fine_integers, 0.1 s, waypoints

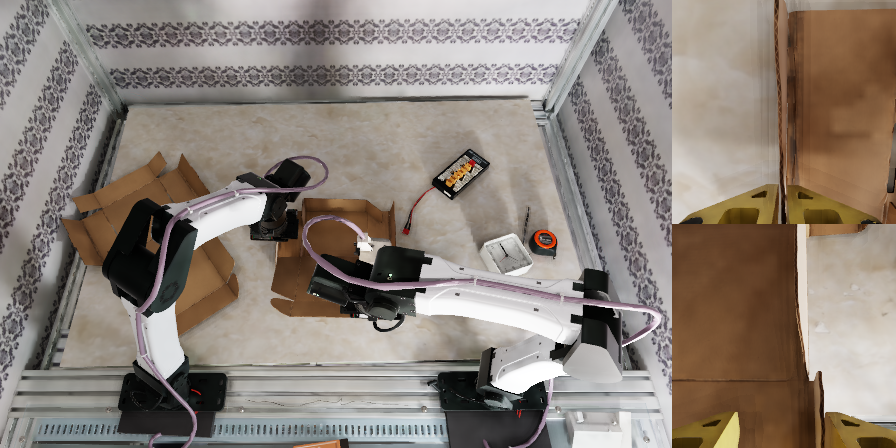R 128 -61 175, 36 7 -93, -4 -99 -9, 34. L 332 124 44, 25 6 -97, -1 -100 -7, 1. Camera -179 -23 966, 50 1 -87, 0 -100 -2
12796,-6062,17509,-30046,878,-5579,3366,33202,12382,4386,-30518,344,-3937,91

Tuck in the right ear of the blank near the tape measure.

12490,-7695,17127,-31093,46,-5634,3446,33227,12389,4394,-30553,223,-4020,0
